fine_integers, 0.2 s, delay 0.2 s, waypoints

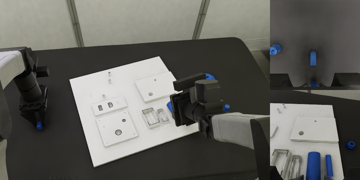R 340 -226 35, 79 19 -58, 23 -97 0, 43. L 393 236 22, -1 0 -100, -3 -100 0, 25. Camera -121 -5 711, 66 -10 -75, -16 -99 -1
34021,-22646,3518,-26867,-3148,-13759,4303,39291,23577,2160,31384,-495,-93,2487

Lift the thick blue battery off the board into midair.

35391,-22068,2453,-26889,-2923,-13932,4256,39301,23609,2740,31456,-426,94,2464
